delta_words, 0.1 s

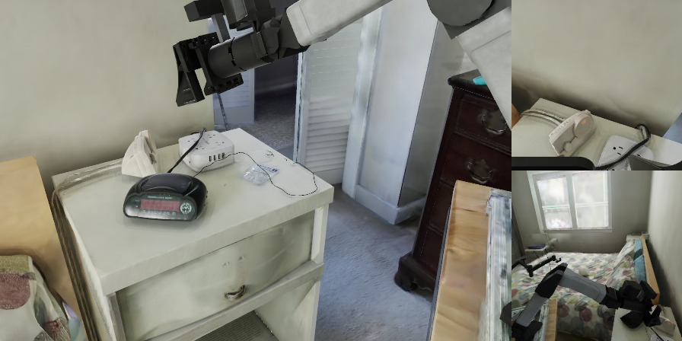R -114 259 755, -75 39 53, 58 0 81, 74. Camera 617, 0 49 87, 100 0 0

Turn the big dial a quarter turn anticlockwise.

R left 14 down 24 near 5 tipnear 1 ccw 2 tipright 1
